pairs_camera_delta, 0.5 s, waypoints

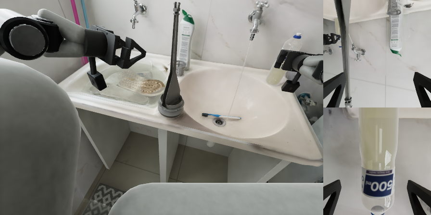R 517 -193 634, 31 -42 86, -95 -22 23, 89. L -83 -161 435, 64 -18 75, -72 -48 50, 89. Base. Camera 456, -1 -70 -72

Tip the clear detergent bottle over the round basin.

R: position x=+13 y=-19 z=+42 rotation rx=-0.1 ry=-0.1 rz=-0.1 grip=-1 | L: position x=+0 y=+0 z=+0 rotation rx=+0.0 ry=-0.1 rz=+0.1 | base forward=+0 left=+0 turn_left=+0.0
